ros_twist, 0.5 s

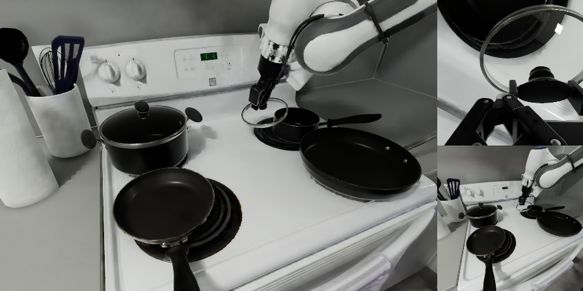R 727 152 125, 40 -13 -91, -34 90 -27, 61. Camera 195 597 404, 73 -41 -54, -49 -87 -1

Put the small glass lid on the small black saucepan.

twist: {linear: {x: -0.035, y: -0.098, z: 0.020}, angular: {x: 0.30, y: -0.21, z: 0.00}}
gripper: {position: 0.021}
